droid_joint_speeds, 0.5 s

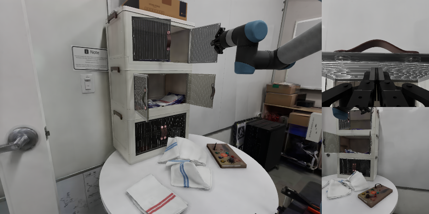R joints -213 -74 94 -200 -78 90, 710 -242 680, 93 -36 0, 0 0 -100, 1. Camera 130 501 538, 80 -55 -23, -57 -82 1

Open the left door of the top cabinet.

[0.04, 0.12, -0.17, 0.05, 0.53, 0.00, 1.00]
